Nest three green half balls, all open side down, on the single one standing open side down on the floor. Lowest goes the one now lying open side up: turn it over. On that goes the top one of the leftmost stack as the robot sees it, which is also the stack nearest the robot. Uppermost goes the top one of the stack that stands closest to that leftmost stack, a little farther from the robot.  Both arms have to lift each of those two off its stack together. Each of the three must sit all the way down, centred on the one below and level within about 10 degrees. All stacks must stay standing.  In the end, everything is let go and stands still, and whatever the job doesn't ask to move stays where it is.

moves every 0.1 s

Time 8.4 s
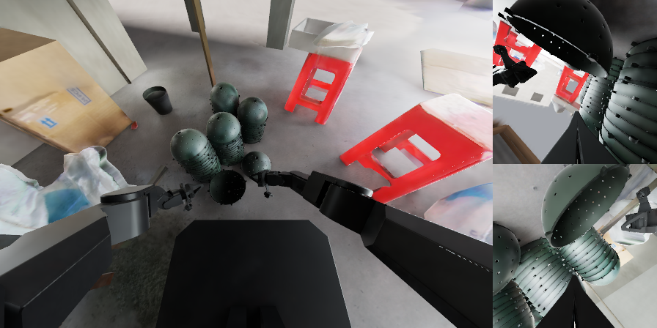C560 R504670328415546525448436443000e571588280 L443672317577532555436547561000e422586273

R499514498 L496512501
R502516496 L496513501
R503516502 L499511501e501510501
R501510502e497508502 L500510501
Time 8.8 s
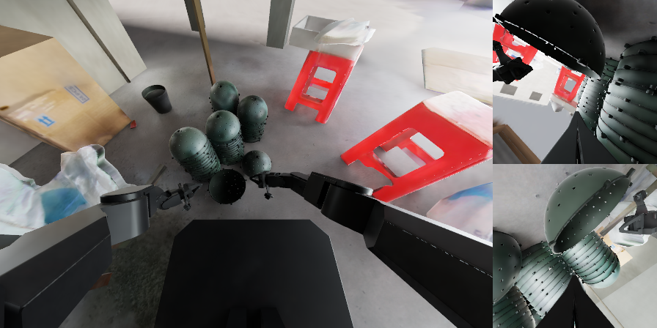C560 R503670326414546524449436442000e569586281 L439670316575532557435547559000e421585272

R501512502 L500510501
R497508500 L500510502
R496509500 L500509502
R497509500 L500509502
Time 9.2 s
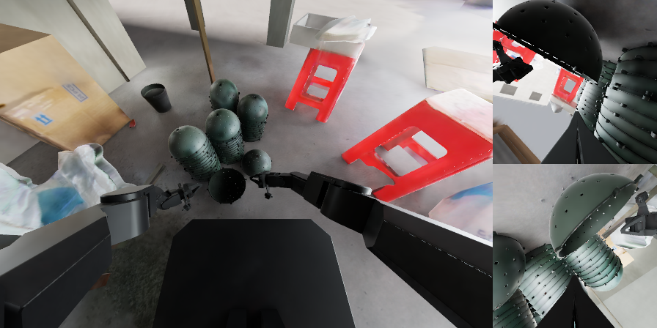C561 R500679321415547524448437442000e565595276 L436679312575532557435547560000e417593268

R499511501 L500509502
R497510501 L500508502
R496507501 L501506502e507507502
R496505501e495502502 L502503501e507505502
